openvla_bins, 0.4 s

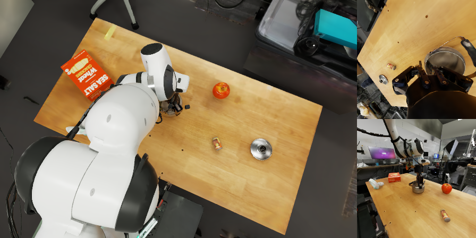R -11 -34 957, 20 54 82, -50 -66 55, 19. Camera 990, 0 -23 -97

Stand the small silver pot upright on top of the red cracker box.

129 127 128 128 128 128 1
